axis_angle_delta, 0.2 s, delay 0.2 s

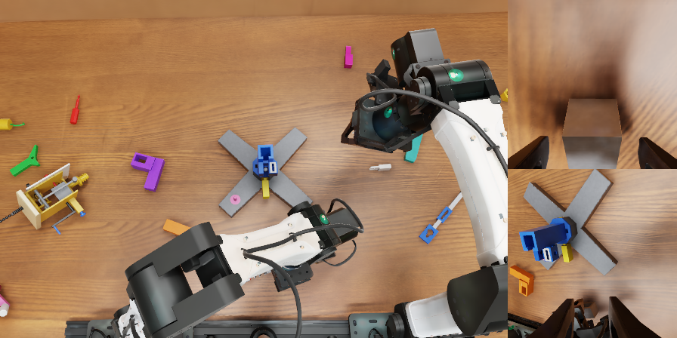R 319 -144 227, 12 40 -91, -8 -91 -41, 25. L 133 -15 25, -6 19 -98, -94 -33 0, 60. Camera 21 36 913, 34 -1 -94, -2 -100 0

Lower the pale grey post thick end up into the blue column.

right position: 0.0 0.0 0.0; rotation: 0.41 -0.35 0.85 0.1; gripper: 2.4
left position: 0.0 0.1 -0.3; rotation: 0.72 0.32 0.62 0.9; gripper: 6.0
